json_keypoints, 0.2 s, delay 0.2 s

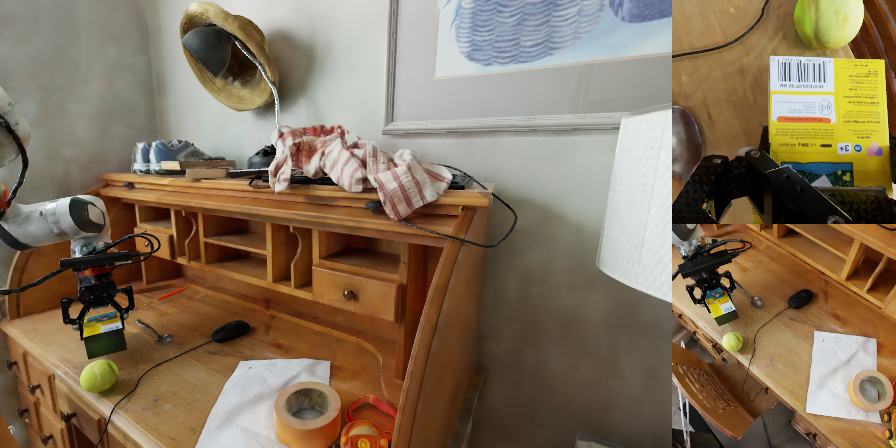R 463 209 66, -14 -49 -86, -96 27 0, 75. Camera 246 -671 478, 77 61 -20, 63 -78 0
{"arm": {"points": [479.3, 267.2, 169.4, 508.7, 196.2, 65.7, 417.0, 221.6, 65.9]}}

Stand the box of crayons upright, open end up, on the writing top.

{"arm": {"points": [486.8, 251.7, 168.1, 503.4, 179.7, 69.5, 453.6, 203.0, 59.9]}}
